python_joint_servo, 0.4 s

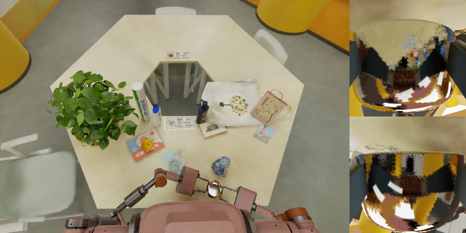R joints 70 -29 -129 -119 124 6 63, 175 -234 85, 47 76 -45, -88 38 -27, 61. L joints -88 -95 148 -106 -41 64 -111, 220 -126 80, -19 -87 -45, 89 -34 29, 60. Camera 66 59 1258, 46 -2 -89, -3 -100 1
right.servo_j([1.221, -0.507, -2.253, -2.080, 2.165, 0.108, 1.106])
right.gripper.move(0.061)
left.servo_j([-1.528, -1.660, 2.578, -1.849, -0.714, 1.118, -1.946])
left.gripper.move(0.060)

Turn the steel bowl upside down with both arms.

right.servo_j([1.510, -0.452, -2.402, -2.025, 1.758, 0.295, 1.898])
right.gripper.move(0.059)
left.servo_j([-1.617, -1.725, 2.558, -1.675, -0.783, 1.244, -2.131])
left.gripper.move(0.059)
